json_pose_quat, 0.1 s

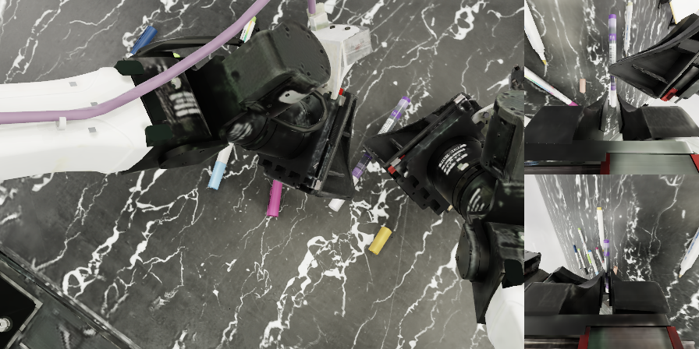R 382 -2 77, 37 60 -71, -1 -76 -65, 8. L 323 12 79, 38 -60 -71, 2 -76 65, 13. Camera 178 -4 760, 15 12 -98, 58 -82 -2
{"right": {"position": [0.382, -0.002, 0.077], "rotation": [0.339, -0.922, 0.070, -0.174], "gripper": 0.008}, "left": {"position": [0.323, 0.012, 0.079], "rotation": [0.339, 0.921, 0.079, 0.177], "gripper": 0.013}}

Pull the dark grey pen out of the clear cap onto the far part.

{"right": {"position": [0.393, -0.003, 0.077], "rotation": [0.340, -0.917, 0.077, -0.192], "gripper": 0.000}, "left": {"position": [0.312, 0.012, 0.079], "rotation": [0.339, 0.924, 0.071, 0.160], "gripper": 0.000}}
